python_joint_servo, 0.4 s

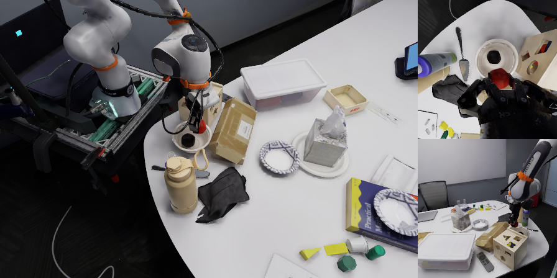R joints -1 -6 -3 -162 1 156 -18, 364 -25 120, -2 1 -100, -21 98 1, 49. Camera 662 -571 834, -26 56 -79, 91 42 0
arm.servo_j([-0.014, -0.108, -0.055, -2.825, 0.025, 2.718, -0.318])
arm.gripper.move(0.049)

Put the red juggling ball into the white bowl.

arm.servo_j([-0.015, -0.051, -0.047, -2.826, 0.005, 2.794, -0.275])
arm.gripper.move(0.009)
